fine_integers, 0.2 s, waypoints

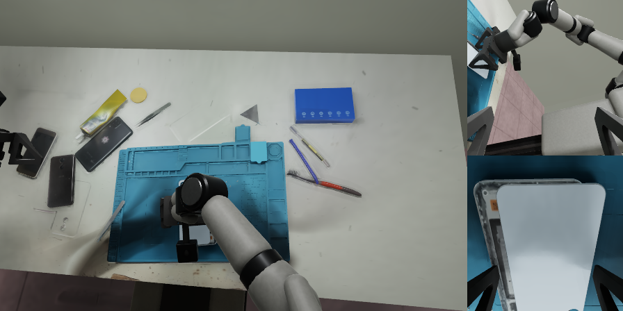R 350 -129 28, -1 3 -100, -16 99 3, 84. L 396 162 266, -28 -96 -9, -38 3 92, 88. Camera 277 -301 760, 30 12 -95, 9 -99 -9
35017,-12878,2772,2509,-31227,-488,8389,39649,16237,26642,15660,-5485,739,8843

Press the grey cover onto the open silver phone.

35219,-12669,4236,2538,-31271,-412,8383,39547,16139,26669,15736,-5534,839,8962
